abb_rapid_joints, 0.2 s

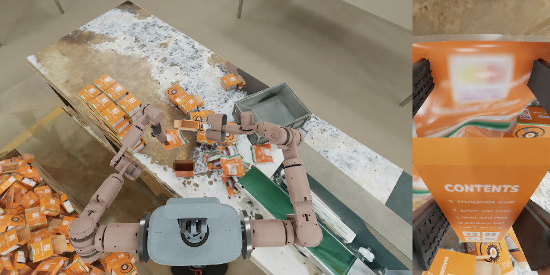R joints 11 96 -56 -57 67 -21 20, 615 -5 212, 41 79 -46, 82 -9 56, 46. L joints -148 -100 127 -55 -34 100 -144, 586 183 116, 4 -17 -99, 97 26 -1, 77. Camera -104 -18 1376, 48 -3 -88, -3 -100 2
T_ROB_R: MoveAbsJ [11.2,95.6,-56.1,-57.5,66.9,-21.0,20.2], vmax, fine, tool0;
T_ROB_R: g_MoveTo 46.4;
T_ROB_L: MoveAbsJ [-148.4,-100.0,127.1,-54.8,-33.8,100.3,-144.3], vmax, fine, tool0;
T_ROB_L: g_MoveTo 77.3;

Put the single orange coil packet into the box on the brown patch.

T_ROB_R: MoveAbsJ [11.2,95.6,-56.1,-57.7,66.8,-21.0,20.1], vmax, fine, tool0;
T_ROB_R: g_MoveTo 45.1;
T_ROB_L: MoveAbsJ [-148.8,-99.4,128.7,-55.7,-33.8,100.0,-140.1], vmax, fine, tool0;
T_ROB_L: g_MoveTo 73.4;
